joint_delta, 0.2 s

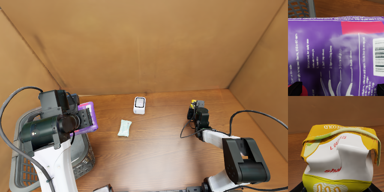R joints -2 93 39 30 9 4, 451 -292 159, 91 -19 -36, -19 -98 2, 47. L joints 16 75 111 -87 0 0, 256 321 402, 61 18 -77, 27 -96 -1, 67. Camera -40 59 851, 67 -2 -74, -5 -100 -2

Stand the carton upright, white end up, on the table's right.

R431628446736440469498 L633591602474519558495
